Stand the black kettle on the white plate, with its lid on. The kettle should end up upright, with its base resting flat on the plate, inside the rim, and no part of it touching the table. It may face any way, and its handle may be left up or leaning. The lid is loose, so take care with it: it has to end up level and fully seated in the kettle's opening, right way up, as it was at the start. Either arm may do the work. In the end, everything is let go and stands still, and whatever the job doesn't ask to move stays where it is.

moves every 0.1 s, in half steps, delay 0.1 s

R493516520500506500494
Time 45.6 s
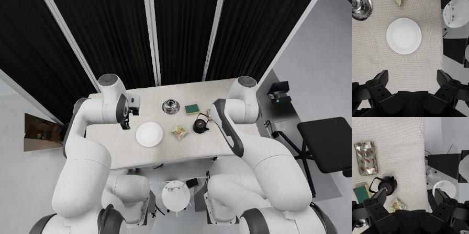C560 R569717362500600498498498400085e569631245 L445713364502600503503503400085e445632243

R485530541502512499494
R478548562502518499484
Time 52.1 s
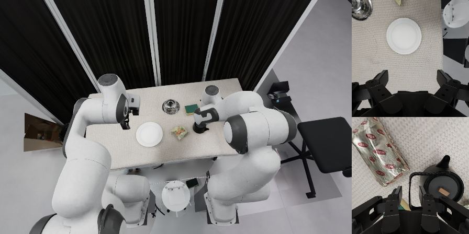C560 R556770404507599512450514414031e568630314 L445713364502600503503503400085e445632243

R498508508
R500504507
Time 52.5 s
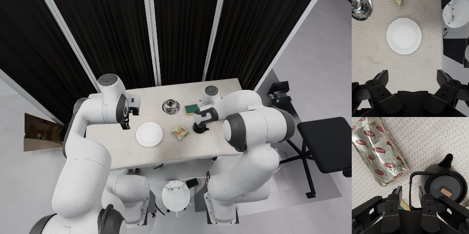C560 R556772405507599512451514414028e568631315 L445713364502600503503503400085e445632243

R500496500500500500472
R501496497499500498487
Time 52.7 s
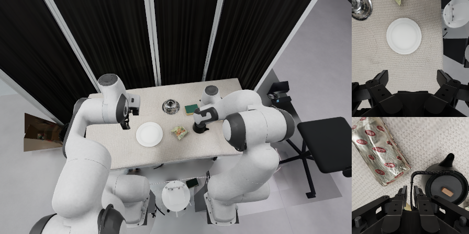C560 R556772405507599512451514414004e568631316 L445713364502600503503503400085e445632243

hold
R500498496
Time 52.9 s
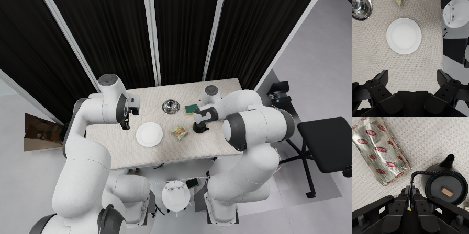C560 R556772405507599512452514414004e568631316 L445713364502600503503503400085e445632243

R500498496
R500498496
R500498496
R500498496
R500498496
R502470496
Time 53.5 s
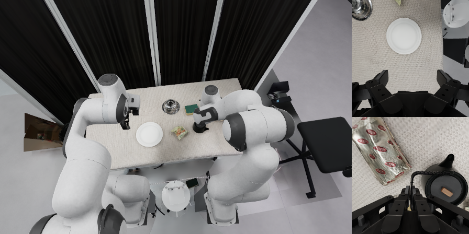C560 R556771405507599512452514414004e568631316 L445713364502600503503503400085e445632243

R502442496
R502396496
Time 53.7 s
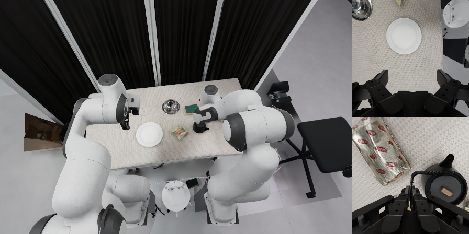C560 R556771405508599511452513414004e568631314 L445713364502600503503503400085e445632243

R497356499
R493374500
